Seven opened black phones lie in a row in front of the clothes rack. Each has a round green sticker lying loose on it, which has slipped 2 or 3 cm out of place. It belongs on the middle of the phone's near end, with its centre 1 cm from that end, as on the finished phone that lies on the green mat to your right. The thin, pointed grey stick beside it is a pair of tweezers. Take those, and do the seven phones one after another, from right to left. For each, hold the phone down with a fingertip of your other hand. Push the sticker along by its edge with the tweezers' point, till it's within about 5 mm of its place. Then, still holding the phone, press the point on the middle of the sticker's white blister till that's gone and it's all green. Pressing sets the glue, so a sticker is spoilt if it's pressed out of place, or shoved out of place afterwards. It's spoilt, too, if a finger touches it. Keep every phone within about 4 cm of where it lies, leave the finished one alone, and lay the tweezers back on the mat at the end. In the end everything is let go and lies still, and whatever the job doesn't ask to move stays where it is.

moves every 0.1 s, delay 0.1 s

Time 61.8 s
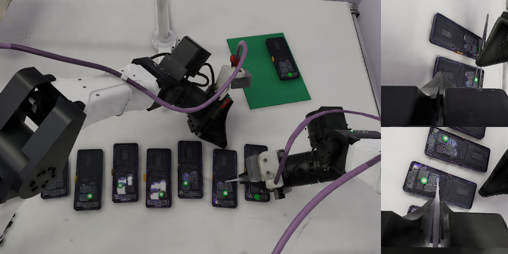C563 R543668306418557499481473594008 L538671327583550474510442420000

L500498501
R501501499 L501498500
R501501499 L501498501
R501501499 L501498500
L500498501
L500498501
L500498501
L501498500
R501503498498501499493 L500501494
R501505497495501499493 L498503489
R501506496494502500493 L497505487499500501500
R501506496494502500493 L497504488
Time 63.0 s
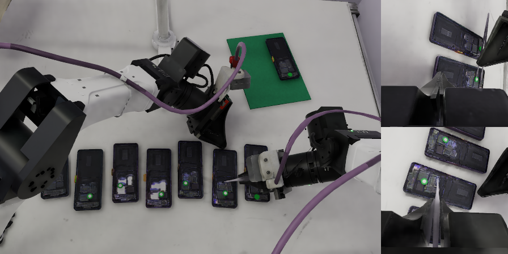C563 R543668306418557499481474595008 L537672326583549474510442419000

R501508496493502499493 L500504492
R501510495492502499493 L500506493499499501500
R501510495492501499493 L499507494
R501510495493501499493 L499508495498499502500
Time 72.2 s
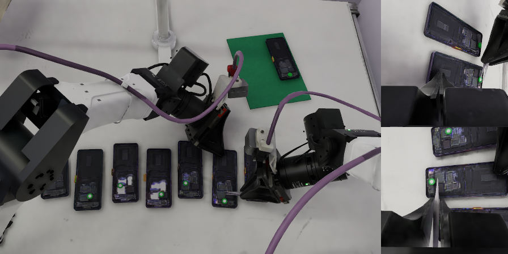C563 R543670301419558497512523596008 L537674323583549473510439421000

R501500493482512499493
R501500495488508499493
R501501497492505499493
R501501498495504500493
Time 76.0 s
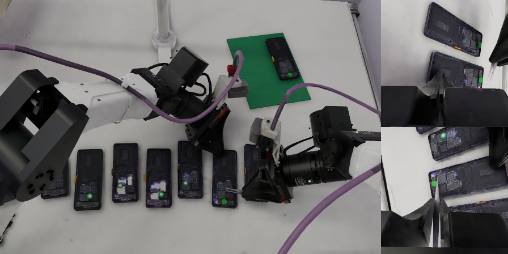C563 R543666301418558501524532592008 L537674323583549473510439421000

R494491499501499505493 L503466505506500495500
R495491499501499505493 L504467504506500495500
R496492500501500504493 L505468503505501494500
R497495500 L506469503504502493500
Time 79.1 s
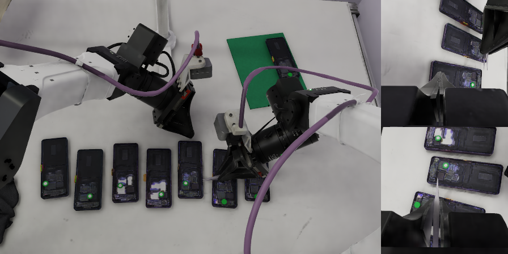C563 R531666308420555475479515597008 L520668331585549478509447416000

R484500505515476499493 L492509488494501503500
R485500505514476499493 L492509488494500503500
R485500504514477498493 L492509488494500503500
R486500504513478498493 L493508490494500502500
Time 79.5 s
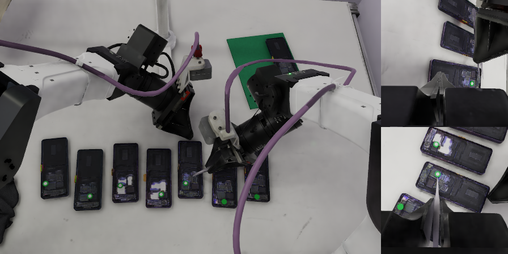C563 R525666311426558466460501591008 L519669330584549477509446416000

R488500502512479498493 L494505493496500502500
R491500501510482498493 L497501497
R495501499507487498493
R496502497506488497493
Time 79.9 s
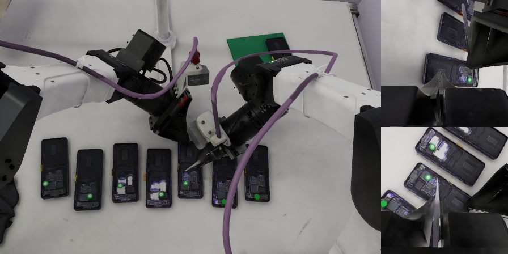C563 R521666314432562461445491583008 L518670327583550475510443419000

R495503497505488497493 L500499502
R495503497504490497493 L500498502
R497505497501493497493 L501498501
R500507494499495497493 L501498501
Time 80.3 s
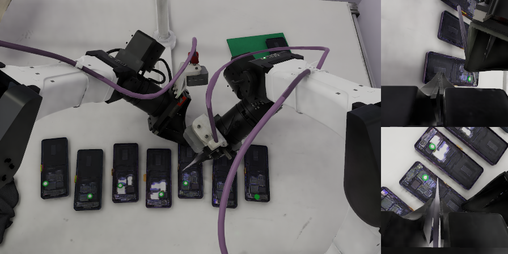C563 R520666314435564459439488578008 L517671327583550475510442419000

R501507494498496497493 L501498501
R500505495499497497493 L501498501
R500502496500497497493 L501498501
R500500497501497497493 L501498501
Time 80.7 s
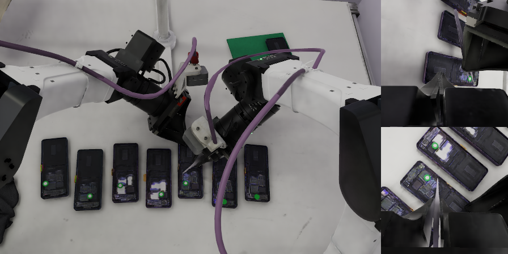C563 R520668313436563457438490577008 L517671327583550475510442419000

R500500497501497497493 L501498501
R500500497501497497493 L501498501
R499500497500497498493 L501498501
R499500497 L501498501
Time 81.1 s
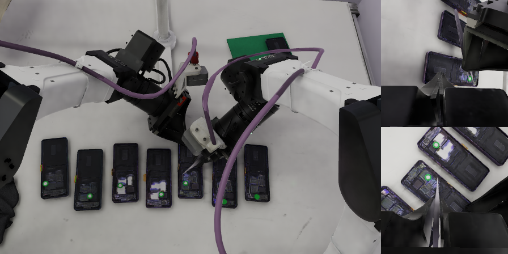C563 R520668313437565456436490577008 L517671327583550475510442419000

L501498501
L501498501
hold
hold
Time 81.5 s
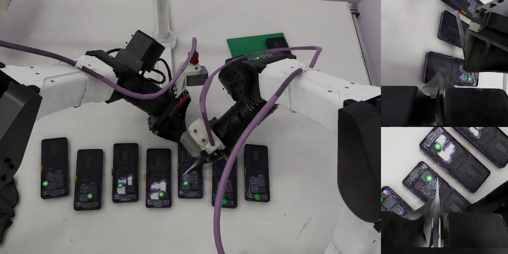C563 R520668313439565455435491576008 L517671327583550475510442419000

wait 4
R499503499 L500502502
R498506498498499499493 L499505502499500500500
R498509497497499499493 L498508501498500501500
R499510497497500499493 L498511501
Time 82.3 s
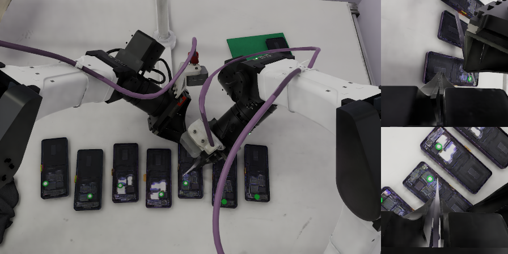C563 R520669312439565454435492575008 L517671327583550475510442419000

R500507498498500499493 L498513501497500501500
R500505500499500499493 L497516500496500502500
R501506499498500499493 L497519499496500502500
R500505499 L497520499496500502500
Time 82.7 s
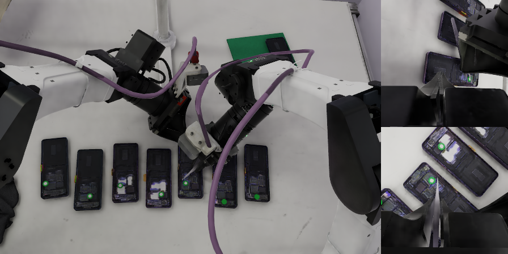C563 R520671311440564452434495575008 L517670327583550475510443419000

R500503500 L496522498495500503500
L496523498495500503500
L497521498496500502500
L497519499496500502500
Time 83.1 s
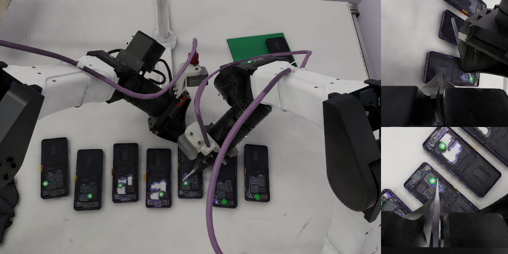C563 R520672311441564451434496575008 L517672327583550474510442419000

L497517499496500502500
L497517499496500502500
L497517499496500502500
L497517499496500502500
L497515499497500502500
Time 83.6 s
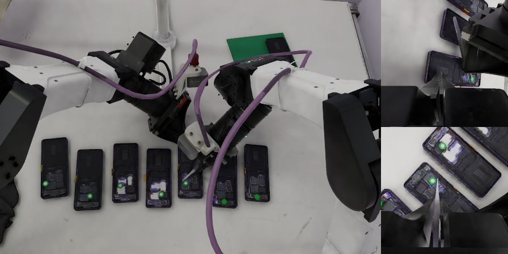C563 R520672311441564451434496575008 L517673327582550474510441420000

L497509498
L498507499
L498507499
L498507499
L498507499
L498507499
L498507499
L498507499
L498506499
L498506499
L498506499
L498506499
L498506499
L498505499
L498505499
L498505499
L498505499
L499505499
L498505499
L498505499
L498505499
L499505499
R502501498496505496493 L499505499
R503501496491509493493 L498505499
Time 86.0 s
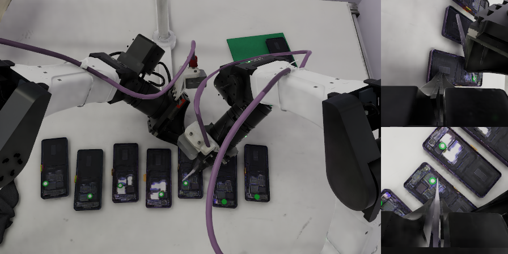C563 R520672311441564451434497575008 L517674327583549472510439421000

R505501494487513489493 L498505499
R506501492485515487493 L498505499
R507500491484515486493 L498505499
R508500490484515486493 L498505499
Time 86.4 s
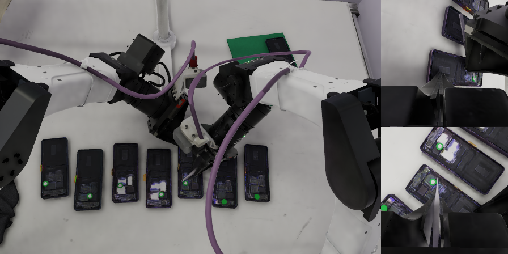C563 R520672311440563452443508582008 L517674327583549472510439421000

R509500489484514486493 L499505498
R509500489485513487493 L499505499
R509500488486512488493 L498505499
R508500489487511488493 L498505499
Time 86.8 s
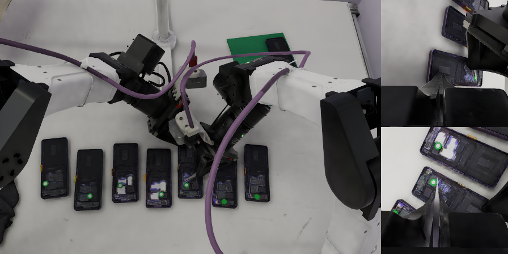C563 R521672310440563452455522586008 L517674327583549472509440421000

R508500489488509490493 L498505499
R508500489489508491493 L498505498
R507500490491505493493 L498505499
R507500491493503494493 L498505499
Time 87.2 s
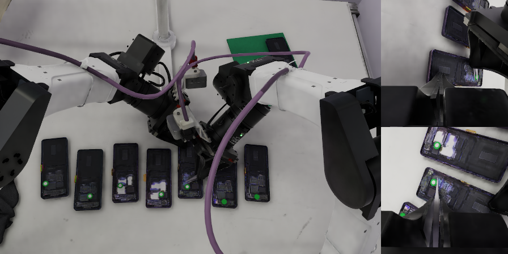C563 R521672309440564452464532587008 L517674327583549472509440421000

R507500491495502495493 L498505499
R507500492495501496493 L498505499
R507500492496501496493 L498505499
R506500492496501497493 L499505499
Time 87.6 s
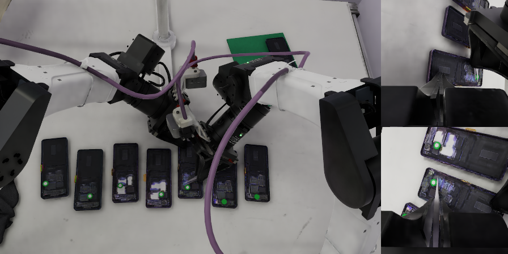C563 R521672309440564452466534587008 L517674327583549472509440421000

R506500493497500497493 L499505499
R505500493497500498493 L499505499
R504500494 L498505499
R502499496 L498505499
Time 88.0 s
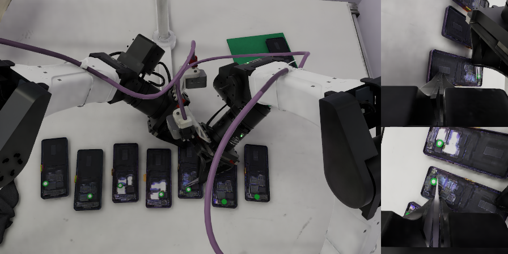C563 R522672307441564450467537587008 L517674327583549472509440421000

L498505499
L498505499
R498499501 L498505499
R498499501 L498505499
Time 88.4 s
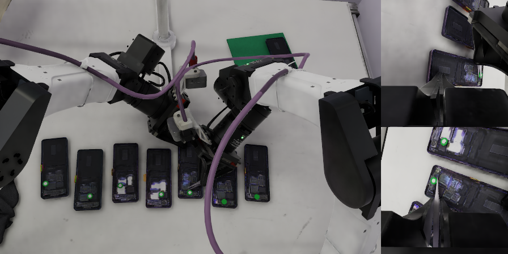C563 R523673306442564449467539586008 L517674327583549472509440421000

R498499501 L498505499
R499499502 L498505499
R499499502 L498505499
R499499501 L498505499
R498499501 L498505499
R498499501 L499505499
R498499503505496504493 L499503500500500501500
R498499506509491507493 L500500501500500500500
R497497507510492508493
R497494507510493507493
R497491508509496505493
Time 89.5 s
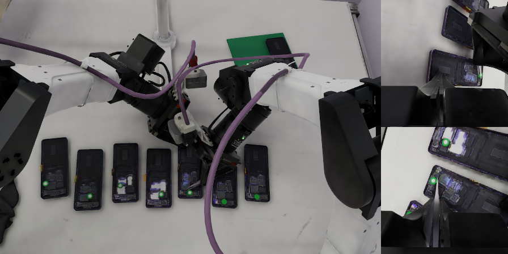C563 R523673306442563449462534586008 L517674327583549472509439421000

R497490507508497504493
R497490507507498504493
R497490507506499503493
R497490507506499503493
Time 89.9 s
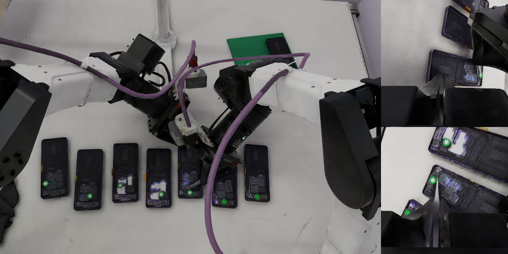C563 R523673307442564449459532586008 L517674327583549472509439421000

R496490506505499503493
R497490506505500503493
R497491506505500503493
R497493505504500502493
R497497503
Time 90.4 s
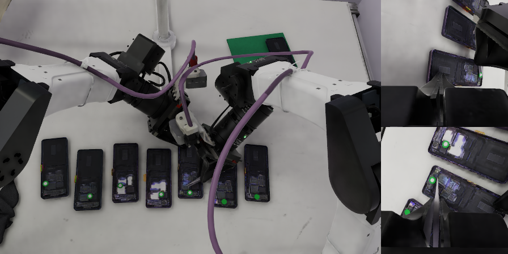C563 R522670308442565451458528586008 L517674327583549472509439421000

R498500502
R499501501
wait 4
R501501498495505496493
R502500496490510493493
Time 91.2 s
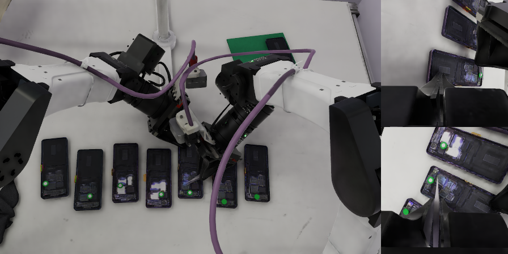C563 R522670308441565452458526587008 L517674327583549472509439421000

R503500494486514489493
R503500492483516487493
R503501491482517486493
R504501491481518485493
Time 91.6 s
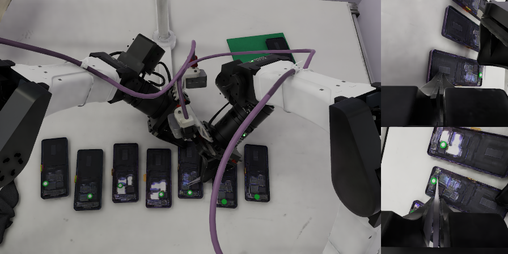C563 R522670307441565452470537588008 L517674327583549472509439421000

R503502493485514488493
R502503494489509492493
R502503496493505495493
R502504497495503496493
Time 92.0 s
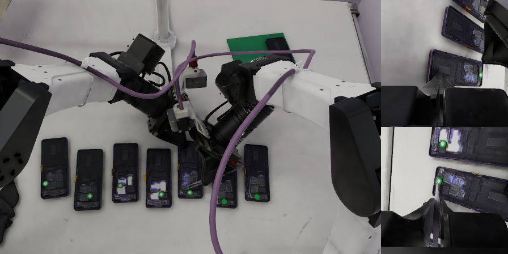C563 R523669306441565452483548586008 L517674327583549472509439421000

R502504497496502497493
R501504497496502497493
R501504498497501498493
R501503498
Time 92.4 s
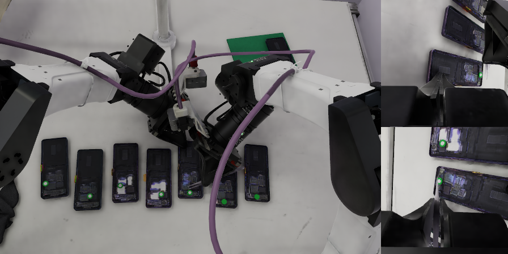C563 R523669306441565452486551585008 L517674327583549472509439421000

R501502499
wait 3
R500502499
R500503499498500499493
R501504499
R501505499
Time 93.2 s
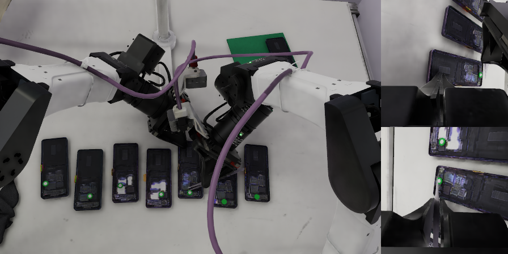C563 R523670305442565451487553584008 L517674327583549472509439421000

R501503499
R500502500
R501503502501500499493
R502505503502499498493
R502505503
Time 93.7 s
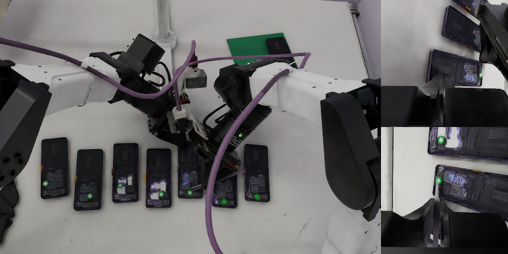C563 R523671305443565450487554583008 L517674327583549472509439421000

R501504503
R500503503
R500503503
R500503503
R500503504
R500503503
R500502503
R500502503
R500502503
R500502503
R500502503
R500502503
R500502503
R500501502
R500501502
R500501502
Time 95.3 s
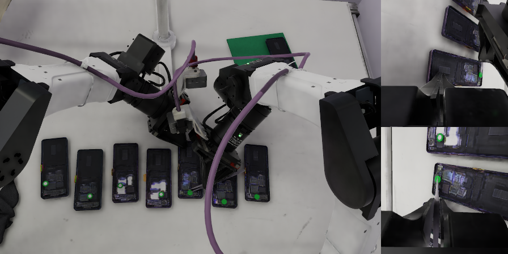C563 R524672305444565450488554583008 L517674327583549472509439421000

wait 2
R497495497497501502493 L501491501502500499500
R494490492494502504493 L502482503504500497500
R492485487490504506493 L502473504506500496500
R490481483487505507493 L503464505508500495500
R491481484487505507493 L503465505508500495500
R491482484488504507493 L503465505507500495500
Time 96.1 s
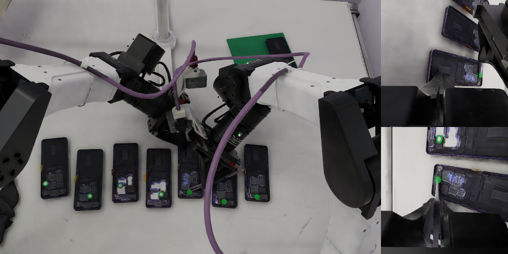C563 R523672305443564449488555583008 L517674327582550473510440421000

R493482485489504505493 L504466504506500494500
R494483485489503505493 L504466503505500494500
R495483486490503504493 L504466503505500494500
R495483486490503504493 L504466503505500494500
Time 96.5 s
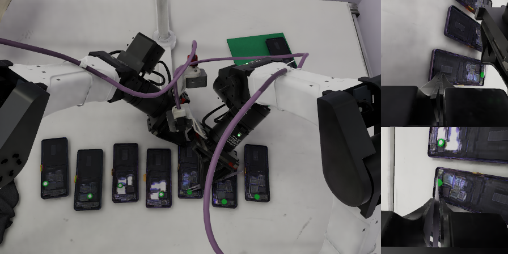C563 R522671305441563449488556582008 L516674328582551474511442420000

R495484487491503504493 L505467502505501494500
R496487490493502504493 L505469500504501493500
R497490493495502503493 L504476499502501494500
R498494496 L503485498500501495500
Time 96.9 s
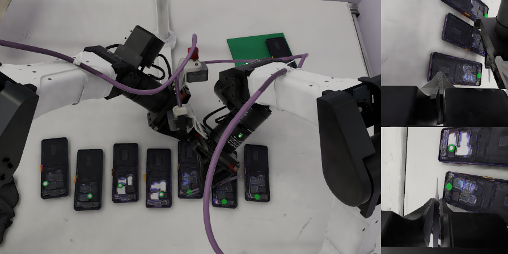C563 R521669302439557445488562578008 L517669329583551477510446417000

R499497499 L503494497498501497500
L502500497497501498500
L502501498497501499500
L501502498
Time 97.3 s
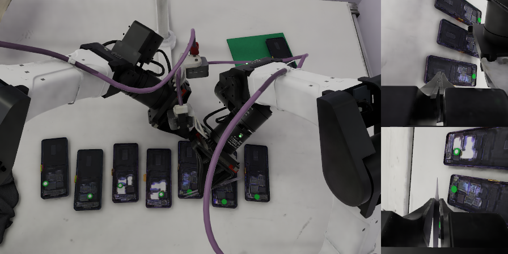C563 R521667301437555445488564576008 L517665329584549477508446416000

L501503499
L501503500
L501503500
L501504500
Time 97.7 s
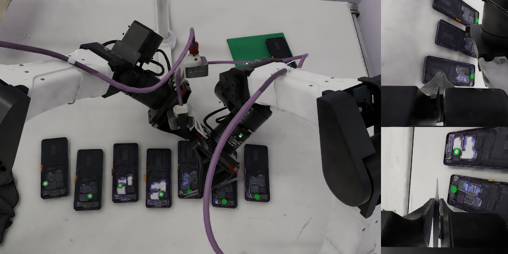C563 R521667301437555445488563576008 L517665329585548476507445417000

L501504500
L501504500
L501503501
L501502501
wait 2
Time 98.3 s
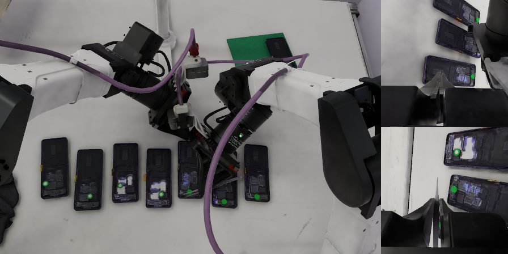C563 R521667301437555445487563577008 L517666329584548476508444417000

hold
hold
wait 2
R499486503506500502493
R498471506512500505493
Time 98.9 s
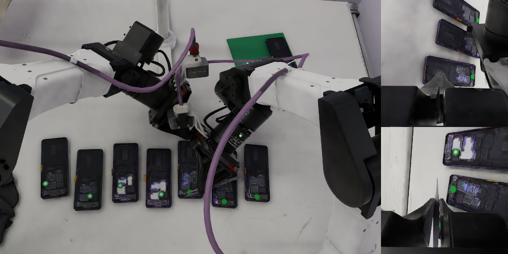C563 R521667302437555445487562577008 L518666329584548476508444417000

R497471506512500505493
R496474504514501505493 L494503498
R495483502513501505493 L490507496500500501500
R494493501515502505493 L480507493
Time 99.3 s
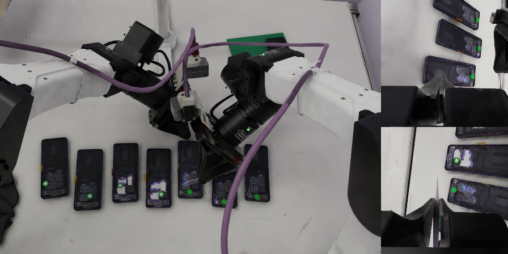C563 R520657304434559454484548586008 L518666329584548476508444417000

R491497502518503505493 L471507489
R488501504520504506493 L464504487501500501500
R485503507521505506493 L463495487504500500500
R484504511521505507493 L471488489506501498500
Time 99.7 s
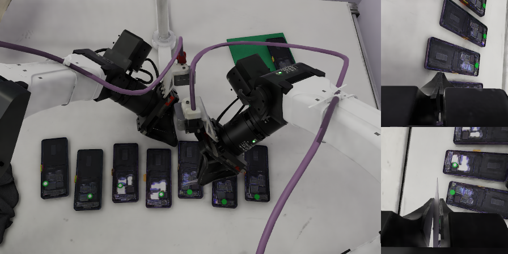C563 R519655302430563466483532593008 L510671326583550475512441420000

R483504513522505507493 L477487490506502498500
R482504514523506508493 L485495491503502499500
R482503515524506508493 L489504490
R481502516524506508493 L492504490
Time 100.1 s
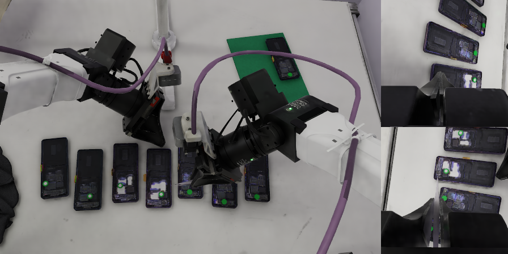C563 R516656301426564481485511598008 L504670325583551477512444418000

R481500518525507509493 L494502492
R480499518525507509493 L495499494
R481499518525507510493 L495499495
R482499519522507508493 L495499495
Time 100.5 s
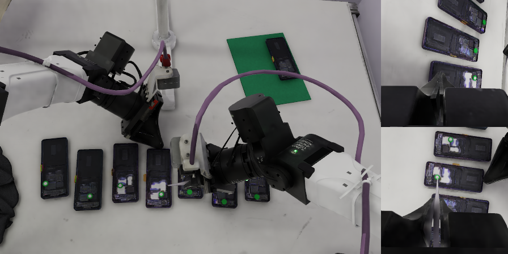C563 R513658300422562497488489599008 L504671325583551476512443419000

R484500519518507507493 L495499495
R488507517510506503493 L496498496
R492512514504504501493 L498495498
R494512512501503500493 L500493500
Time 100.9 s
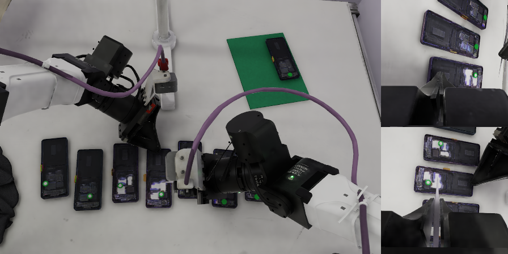C563 R510660302420559508491475596008 L502672323582551475511443419000

R496516507498502499493 L501493501
R497515506498502498493 L501495501
R497514505498502499493
R498514505498502498493
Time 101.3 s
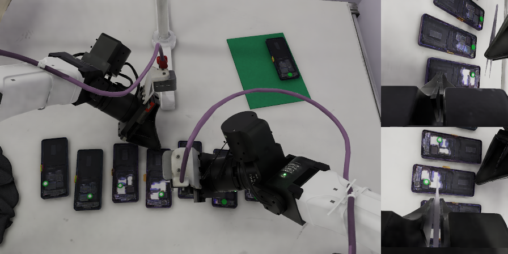C563 R510664303421561508492477597008 L503670323583550476510444418000

R498513504 L500502500
R498513504498502499493 L500502500
R498513503498502499493 L500502500
R498513503498502499493 L500502500
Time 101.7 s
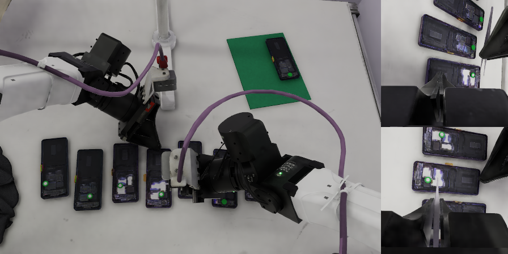C563 R511666303423563507492479598008 L503670323583550476510444417000

R497510503 L500502500
R497507504 L500502500
R497506504
R497506504
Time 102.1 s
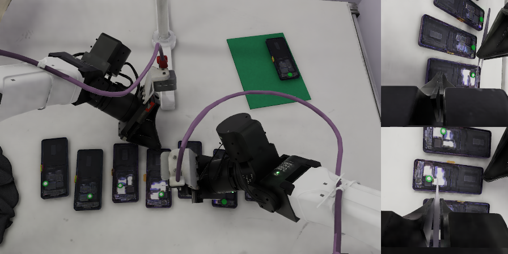C563 R511668302423564506492481598008 L503670323583550476510444417000

R497506504
R497505503
R498502502
R498499502
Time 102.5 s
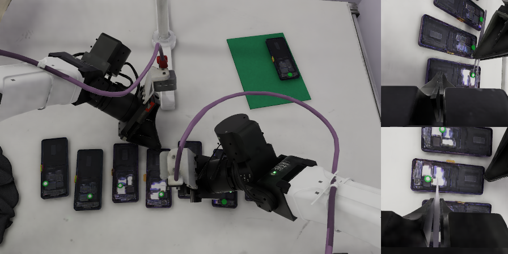C563 R511669303424564507493481598008 L503670323583550476510444417000

hold
hold
hold
hold
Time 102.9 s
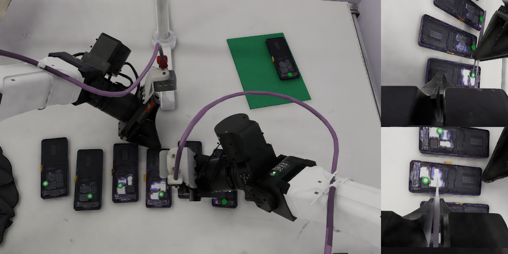C563 R510669304423563507493481598008 L503670323583550476510444417000

hold
R500503497496501499493 L499504499498500501500
R500506495493503499493 L498506498497500501500
R500508494492503498493 L498510497496500502500
R500508495494503498493 L498513496495500502500
R500506497496502499493 L498514496495500503500
R501505499497501499493 L498514496495500502500
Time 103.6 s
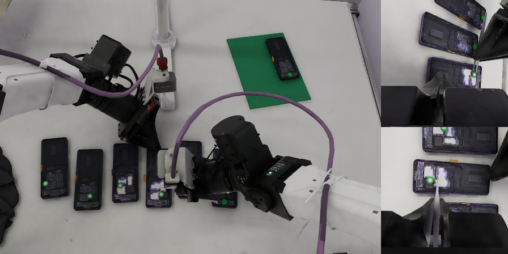C563 R510672302424565505495487599008 L502672323583550475510443418000

R501505499 L498512496496500502500
R501504500 L498510497496500502500
R501502500 L498510497496500502500
R502502500 L498510496496500502500
